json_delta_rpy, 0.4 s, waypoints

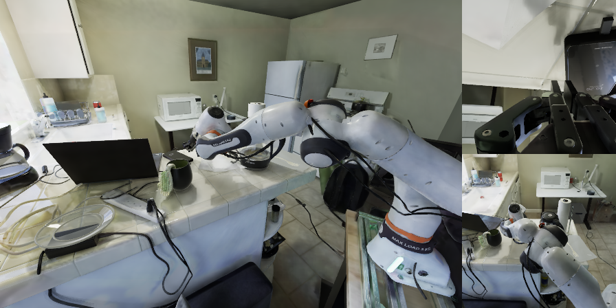R 918 -9 374, 67 -23 -71, 32 95 -1, 12. Camera 269 674 771, 46 -79 -42, -86 -51 1

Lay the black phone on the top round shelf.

{"arm": {"position": {"x": -19.8, "y": 36.4, "z": 3.8}, "rotation": {"roll": -1.5, "pitch": -5.3, "yaw": 8.0}, "grip": 0.80}}
